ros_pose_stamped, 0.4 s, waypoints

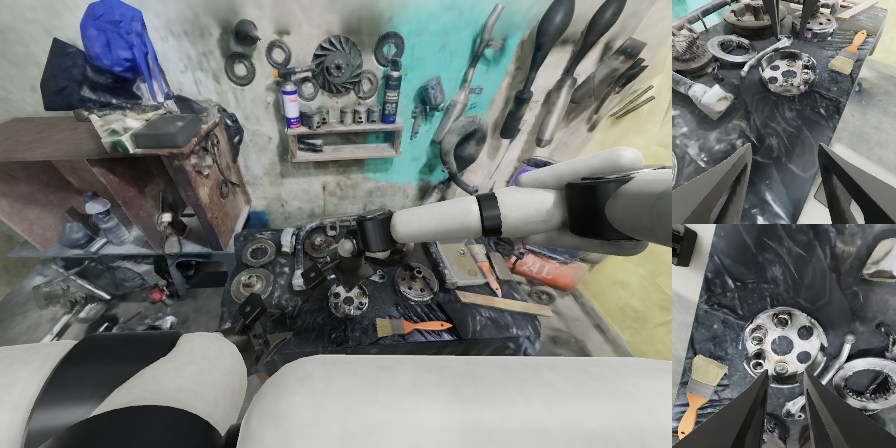R 404 42 88, -3 7 -100, 86 51 1, 29. L 308 187 74, 51 -72 -47, -81 -58 0, 56. Base. Camera 64 63 634, 71 1 -70, 1 -100 0
right_pose: {position: {x: 0.4038, y: 0.0421, z: 0.0884}, orientation: {x: -0.497, y: -0.867, z: -0.023, w: 0.029}}
right_gripper: {position: 0.0290}
left_pose: {position: {x: 0.3083, y: 0.1867, z: 0.0738}, orientation: {x: 0.764, y: -0.392, z: 0.456, w: 0.235}}
left_gripper: {position: 0.0556}
base: {forward: 0.0000, left: 0.0000, turn_left: 0.000}

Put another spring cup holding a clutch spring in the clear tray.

right_pose: {position: {x: 0.3919, y: 0.0545, z: 0.0680}, orientation: {x: -0.476, y: -0.879, z: -0.006, w: 0.014}}
right_gripper: {position: 0.0285}
left_pose: {position: {x: 0.3083, y: 0.1867, z: 0.0738}, orientation: {x: 0.763, y: -0.392, z: 0.457, w: 0.235}}
left_gripper: {position: 0.0554}
